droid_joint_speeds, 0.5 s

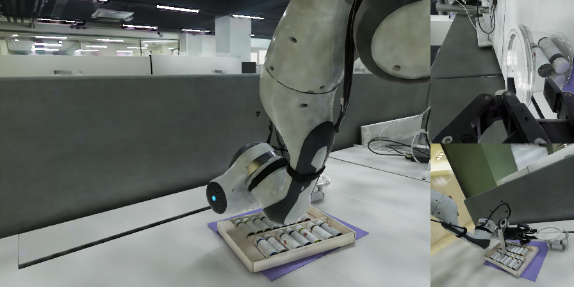R joints 34 71 -32 -86 -58 119 53, 670 -142 85, 17 -97 -18, -3 17 -98, 34. Camera 150 503 393, 80 -55 -23, -57 -82 -2

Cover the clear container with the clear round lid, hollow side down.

[0.00, 0.00, 0.00, -0.01, 0.00, 0.00, 0.00, 1.00]
